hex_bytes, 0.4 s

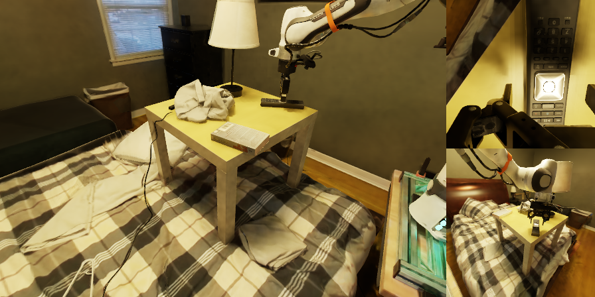R 267 375 961, 0 100 -3, -18 -3 -98, 80. Camera 413, 0 56 83, 100 0 0

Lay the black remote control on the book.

7FE8058878098097FF1A9
